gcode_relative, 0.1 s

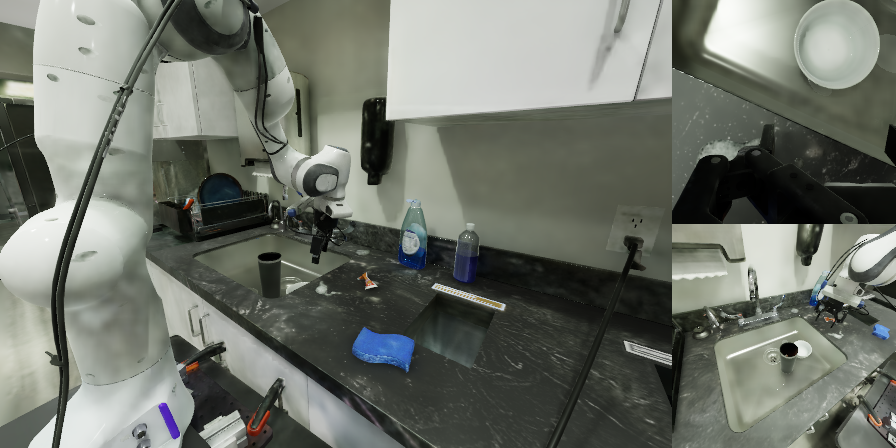R 527 37 65, 0 22 -98, 94 33 8, 83. Camera -101 -460 400, 79 54 -27, 56 -83 -1

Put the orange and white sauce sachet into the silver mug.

G91 G1 X0.2 Y-16.9 Z-1.7 A4.1 B-0.1 C-4.8 S83.7
